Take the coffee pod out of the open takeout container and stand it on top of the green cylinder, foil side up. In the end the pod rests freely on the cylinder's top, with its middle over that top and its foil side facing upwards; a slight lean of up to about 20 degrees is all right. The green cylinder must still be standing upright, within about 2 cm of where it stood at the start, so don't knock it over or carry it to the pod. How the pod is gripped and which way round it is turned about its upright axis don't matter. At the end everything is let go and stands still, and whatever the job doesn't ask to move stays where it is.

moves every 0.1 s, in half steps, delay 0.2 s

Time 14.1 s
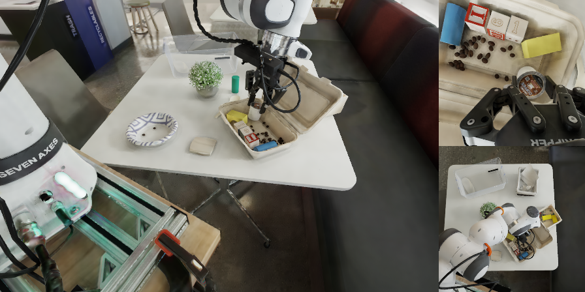C545 R527599393479597491436493576048e464453355

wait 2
R498476498
R498452498
R498406500500500498490
R498362502501500494490
R488344528504500487490
R474342549504502485490
R458386566504502485490
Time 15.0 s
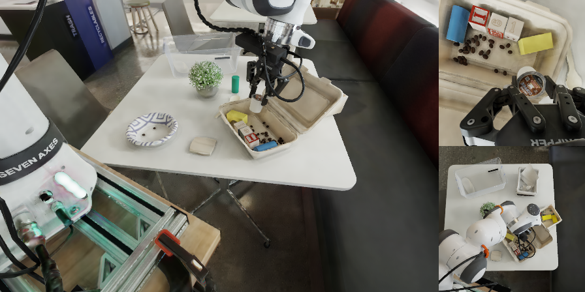C545 R528587397481598493435493576048e461449353

R453430571502502486490
R455466570500502488490
R471488547498502490490
R480494552500504488490
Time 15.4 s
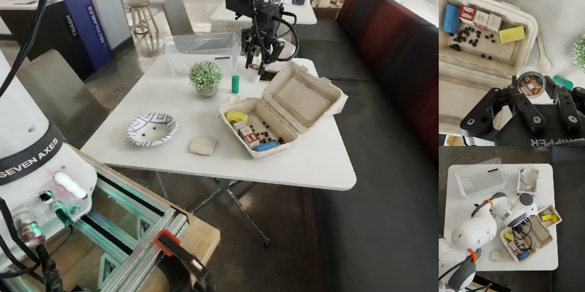C545 R522573410487599496434494575048e453441351

R488494561502504486490
R486496577502504486490
R490496564502502488490
R495498566502502488490
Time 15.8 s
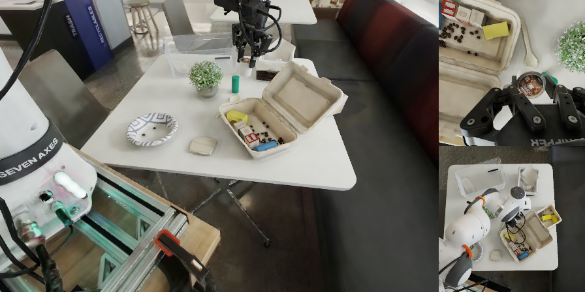C545 R517572418491600497434496575048e450441353

R502500561502502488490
R503502558502504488490
R504502552500504490490
R505502546500502490490
